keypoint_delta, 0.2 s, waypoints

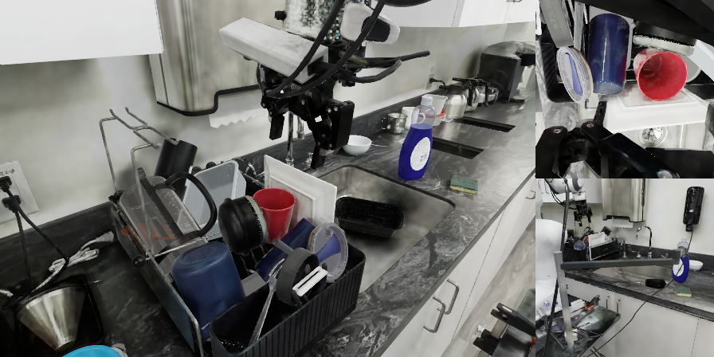R 38 184 436, -13 98 15, -63 -20 75, 88. Camera 640, -1 46 89, 100 2 0

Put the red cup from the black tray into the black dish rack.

done
